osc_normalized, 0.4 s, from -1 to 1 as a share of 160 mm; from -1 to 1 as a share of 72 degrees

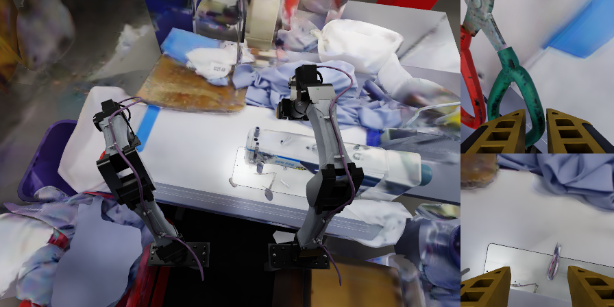R 449 -169 319, 41 7 -91, 2 -100 -7, 47. L 347 435 186, -2 21 -98, 59 -78 -18, 14. Camera -84 41 1045, 46 0 -89, 2 -100 1

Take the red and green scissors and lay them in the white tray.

[0.007, -0.170, -0.660, -0.013, 0.222, -0.070, -0.01, -0.065, 0.490, -0.317, 0.039, 0.111, -0.268, 1.00]
